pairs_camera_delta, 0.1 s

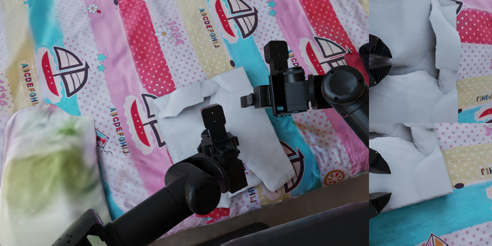R 188 -59 928, -24 6 97, 97 -8 24, 30. L 75 30 914, -9 -27 96, 96 -27 1, 10. Camera 929, 0 -31 -95

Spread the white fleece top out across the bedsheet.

R: position x=+2 y=-6 z=-4 rotation rx=-3.0 ry=+2.7 rz=+8.6 | L: position x=+2 y=-2 z=+1 rotation rx=+0.4 ry=+0.4 rz=-0.2 grip=-10
